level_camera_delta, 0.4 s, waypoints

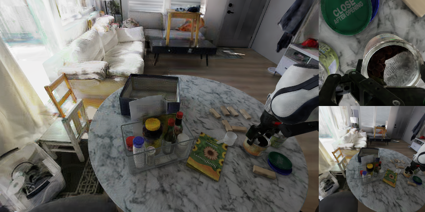R 445 507 422, 1 100 -3, -96 0 -29, 84. Camera 566, 3 62 78, 100 -5 0

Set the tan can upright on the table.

R498510508503497501460
